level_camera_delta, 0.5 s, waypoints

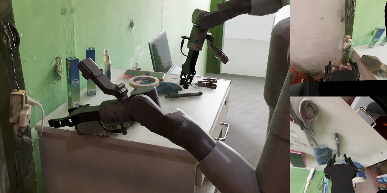R 151 514 1390, -25 97 -6, 24 0 -97, 33. L -209 426 904, -85 30 44, 46 0 89, 72. Camera 572, 0 38 93, 100 0 0

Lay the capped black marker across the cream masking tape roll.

R501506505500500500501 L500500500500500500501
